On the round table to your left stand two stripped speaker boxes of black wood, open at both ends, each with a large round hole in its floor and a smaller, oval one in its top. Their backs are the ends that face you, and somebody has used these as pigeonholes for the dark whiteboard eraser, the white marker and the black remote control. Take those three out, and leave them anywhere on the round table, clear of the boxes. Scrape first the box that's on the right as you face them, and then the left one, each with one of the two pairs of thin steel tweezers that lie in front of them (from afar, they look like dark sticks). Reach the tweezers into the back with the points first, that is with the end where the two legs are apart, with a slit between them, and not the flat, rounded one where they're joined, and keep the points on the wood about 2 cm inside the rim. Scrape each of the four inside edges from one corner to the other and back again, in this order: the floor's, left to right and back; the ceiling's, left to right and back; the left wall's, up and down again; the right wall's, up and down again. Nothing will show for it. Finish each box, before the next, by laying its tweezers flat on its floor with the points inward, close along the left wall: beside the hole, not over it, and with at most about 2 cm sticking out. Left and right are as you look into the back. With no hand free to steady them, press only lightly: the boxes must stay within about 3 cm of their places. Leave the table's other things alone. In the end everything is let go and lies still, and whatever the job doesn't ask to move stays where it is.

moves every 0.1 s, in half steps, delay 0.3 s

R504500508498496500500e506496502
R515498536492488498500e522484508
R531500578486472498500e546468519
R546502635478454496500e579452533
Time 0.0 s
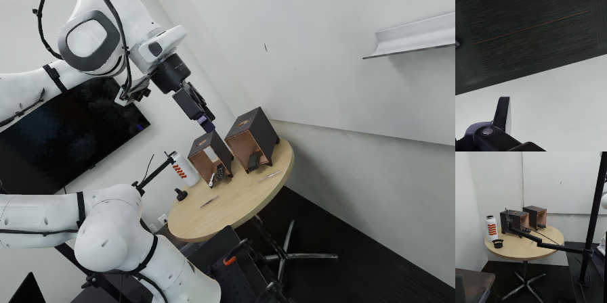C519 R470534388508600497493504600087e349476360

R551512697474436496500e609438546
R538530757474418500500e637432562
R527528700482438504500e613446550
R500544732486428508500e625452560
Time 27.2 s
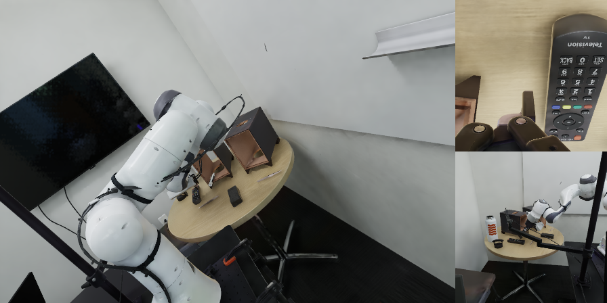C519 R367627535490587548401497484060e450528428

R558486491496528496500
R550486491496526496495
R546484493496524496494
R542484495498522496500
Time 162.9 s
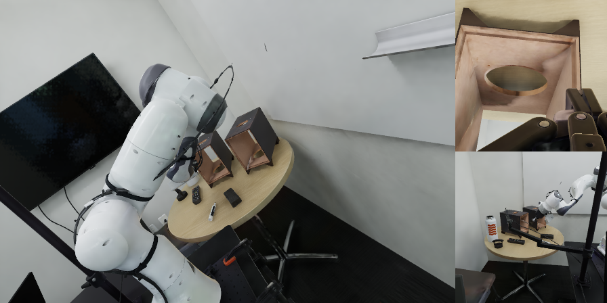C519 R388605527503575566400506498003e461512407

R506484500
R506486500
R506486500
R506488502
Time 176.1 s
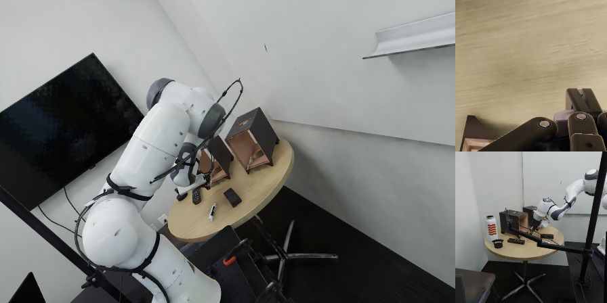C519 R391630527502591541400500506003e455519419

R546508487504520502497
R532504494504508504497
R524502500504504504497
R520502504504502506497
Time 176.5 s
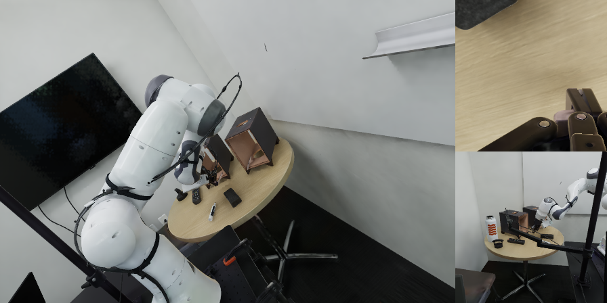C519 R402631526511591541403501524003e457518416

R520486494504502502497
R522468484504502498497
R518444480506504498497
R514420476506508498497
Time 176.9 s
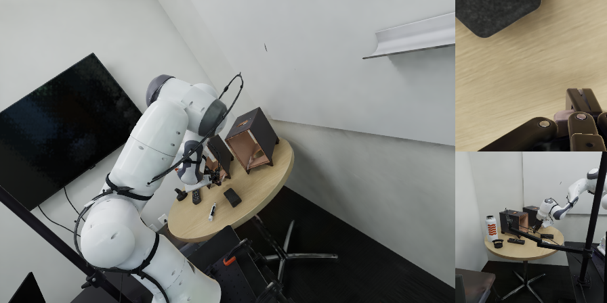C519 R405632525511591541403500526003e458518415

R512396476510508496497
R512382474512506494497
R512376470512506492497
R510376468512506492497
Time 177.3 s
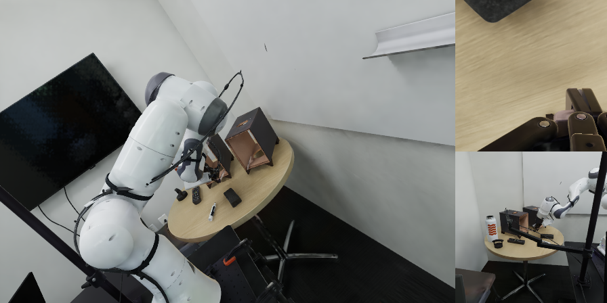C519 R406627526510590543404498527003e459515412

R510380468512508492497
R508386470512508492497
R508400470510506492497
R506412472510506492497
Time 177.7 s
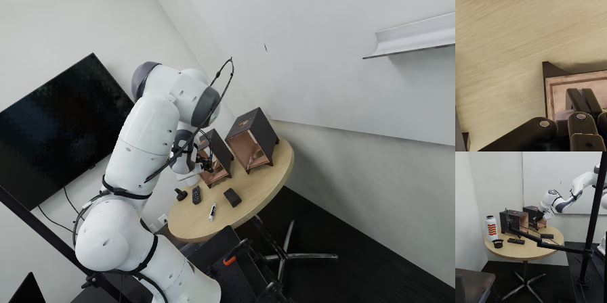C519 R406610526511587549404498527003e458507406

R506440474506506494497
R506462474504506496497
R500500492502504500497
R494526510504502506497
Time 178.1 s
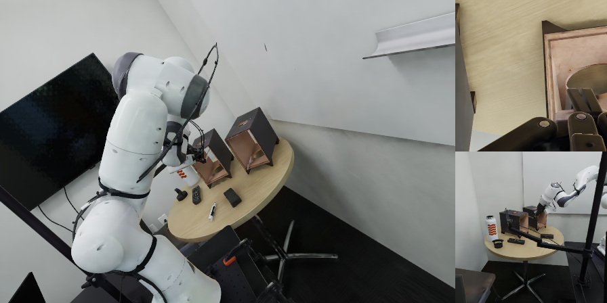C519 R406596526514583554404499527003e457499400

R496556512500502506497
R498578512496502506497
R496564512496502506497
R498570512496502506497
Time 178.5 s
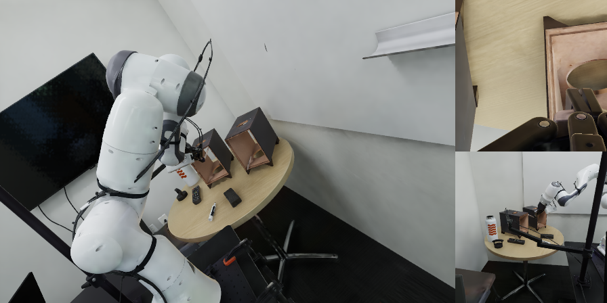C519 R406596525514583554404499526003e456497399

R500574512496502506497
R500570512496502504497
R500580510494502504497
R500586510492502504497
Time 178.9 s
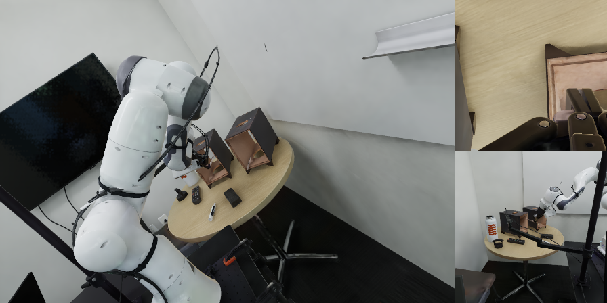C519 R407607525514585550403500526003e456502404

R500576510492502504497
R500578510492502504497
R500580510492502502497
R500574510494500502497
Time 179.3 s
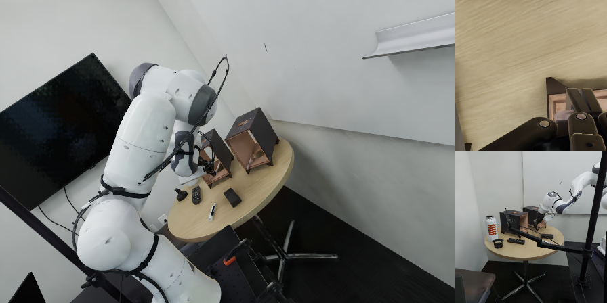C519 R407619525513588546404500526003e457508409

R500568510494500502497
R500546510
R498524510500502500497
R484494520506494500497
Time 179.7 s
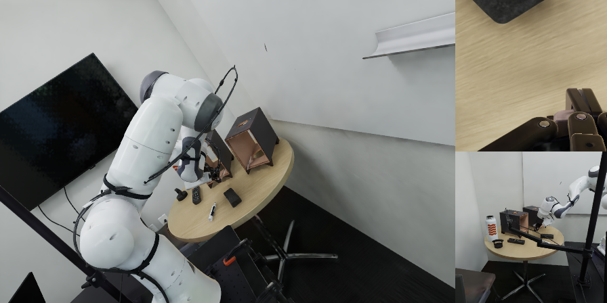C519 R407630525512590541404500527003e457514414

R472476528512484500497
R453470547516476500497
R439468559520470500497
R435472565520470502497
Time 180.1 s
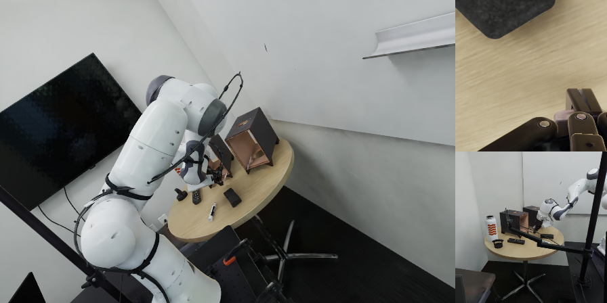C519 R406634526511591541403500526003e457518416

R447482553514478502497
R457490549510482502497
R465496545508486502497
R467498543508486502497
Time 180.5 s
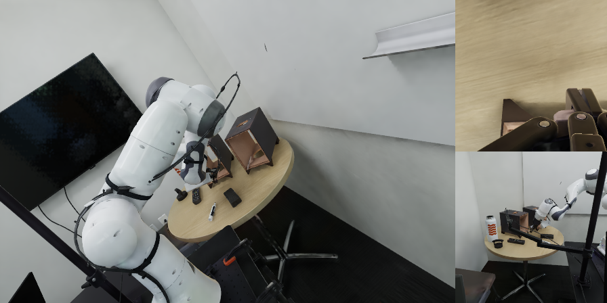C519 R400630532507587548401500514003e456518418

R471500538506488502497
R475502534506490504497
R478502530506492504497
R482502526506492504497
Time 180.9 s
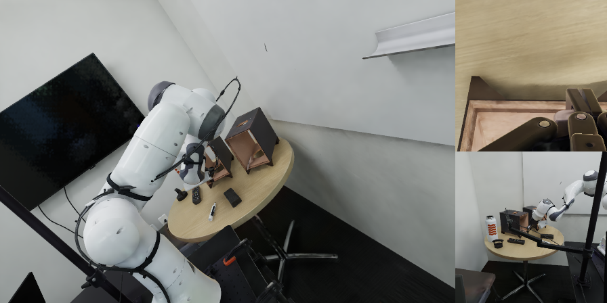C519 R394629539503586552400500506003e454522422

R484502522504492502497
R484502522504492500497
R484502520504494500497
R486500516
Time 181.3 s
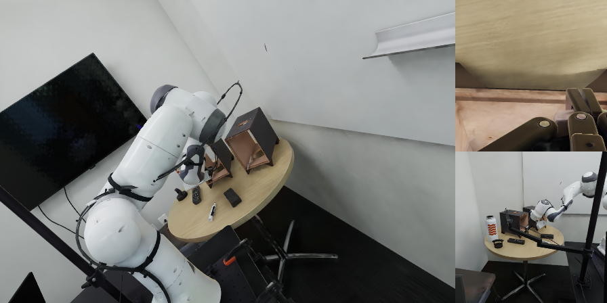C519 R392630542501585553400500503003e453524424

R490500510
R494500508
R498500506
R498500504
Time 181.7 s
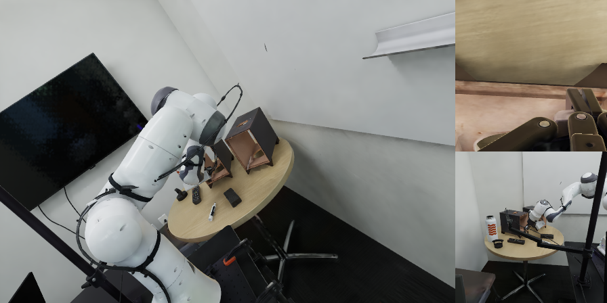C519 R390630544501584553400500500003e452526426

R498500504
R496500504
R498500502
hold
hold
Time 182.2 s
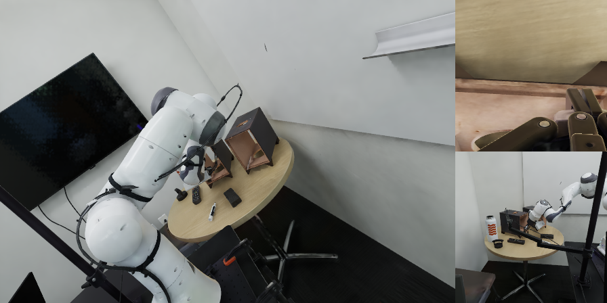C519 R390630545500584554400500500003e451526426

hold
hold
R496502504
R492506510
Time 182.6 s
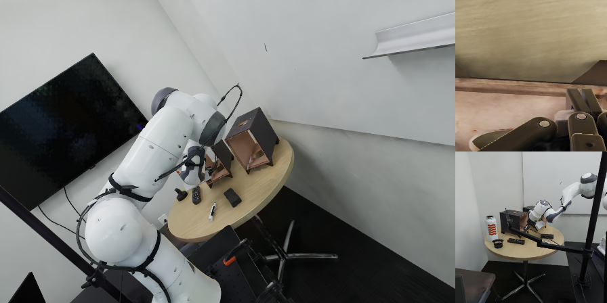C519 R390630545499584555400500499003e451526426

R490510512500500500497
R488512514
R488512514
R490512514
R490512514500498500497
R494510510
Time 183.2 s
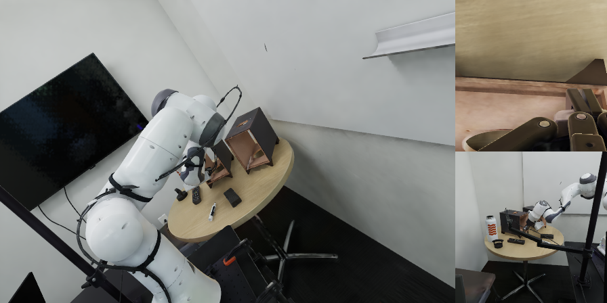C519 R388631546499584555400500499003e450527427

R498506506
R500504504
hold
hold
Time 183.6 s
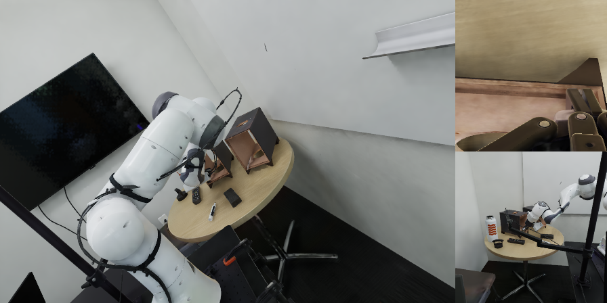C519 R387632548499584555400500499003e449529429

hold
hold
hold
hold
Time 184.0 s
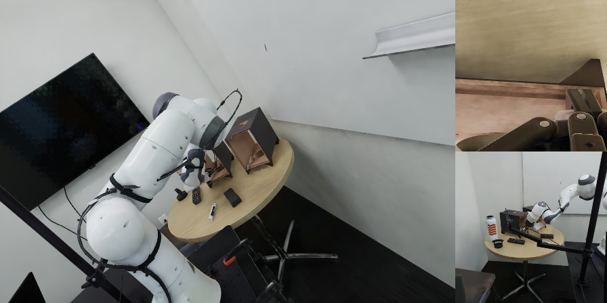C519 R387633549499584555400500498003e449529429

hold
R500498500498500502514
R500498500498500502508
R500498498498502502506
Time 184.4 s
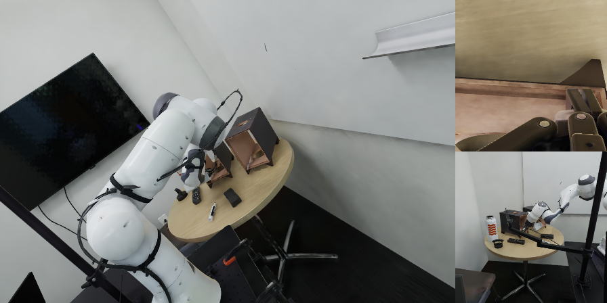C519 R387633549499584555400500498003e449529429

hold
R500498486
R500494478
R503482456
